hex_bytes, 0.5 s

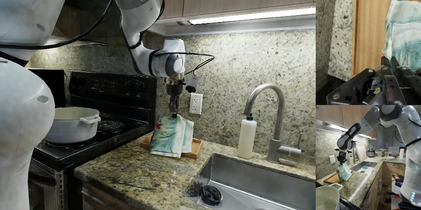R 93 208 869, 11 95 29, -28 31 -91, 9. Camera 377, 1 19 98, 100 -5 0

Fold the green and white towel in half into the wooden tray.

8246D9A8880B80480DFFF
